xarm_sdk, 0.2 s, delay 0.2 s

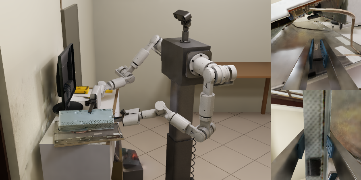R 616 37 79, 43 87 -25, -4 -26 -96, 30. L 503 61 26, 90 -38 -21, -38 -92 0, 12. Base. Camera 906 1735 849, -30 -89 -34, -95 32 0
right.set_servo_cartesian([615.7, 37.1, 78.7, -104.7, -4.7, -25.2])
right.set_gripper_position(271)
left.set_servo_cartesian([503.1, 60.6, 26.3, 179.7, -78.0, -22.3])
left.set_gripper_position(111)
base.move(0.0, 0.0, 0.0)

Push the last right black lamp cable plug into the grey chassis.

right.set_servo_cartesian([615.9, 37.0, 78.7, -104.7, -4.8, -25.3])
right.set_gripper_position(0)
left.set_servo_cartesian([503.1, 60.6, 22.2, 179.0, -78.0, -21.5])
left.set_gripper_position(118)
